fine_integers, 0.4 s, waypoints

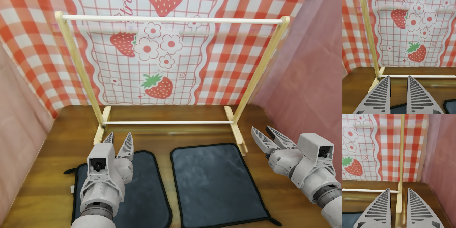R 508 -314 163, 94 7 -34, 7 -100 0, 43. L 482 149 158, 94 5 -34, 5 -100 -1, 43. Camera 173 18 609, 67 -5 -74, -2 -100 4
50828,-31436,16346,-25353,-952,-17811,4336,48224,14873,15838,-25416,-491,-17830,4305

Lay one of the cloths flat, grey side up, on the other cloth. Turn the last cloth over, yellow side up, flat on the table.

44548,-31240,6553,-25126,-1565,-17582,4420,41825,2898,7198,-25399,-1057,-17652,4410
